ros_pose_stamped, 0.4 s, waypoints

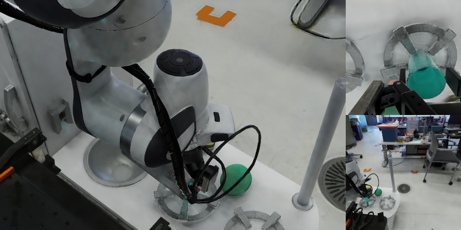R 559 -1 68, 7 0 -100, -1 100 0, 58. Camera 135 -335 878, 50 44 -75, 66 -75 0
pose: {position: {x: 0.5595, y: -0.0009, z: 0.0684}, orientation: {x: -0.004, y: 0.999, z: 0.001, w: 0.037}}
gripper: {position: 0.0578}

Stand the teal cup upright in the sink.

pose: {position: {x: 0.5588, y: -0.0031, z: 0.0686}, orientation: {x: -0.005, y: 0.999, z: -0.004, w: 0.033}}
gripper: {position: 0.0089}
